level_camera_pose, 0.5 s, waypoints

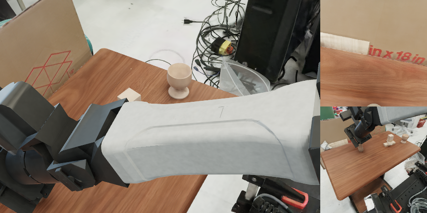R -198 515 337, -66 64 39, 38 -17 91, 58. Camera 572, 0 72 69, 100 0 0
R450629334434564539538483591058

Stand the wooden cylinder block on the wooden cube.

R450632334435565539537482591058
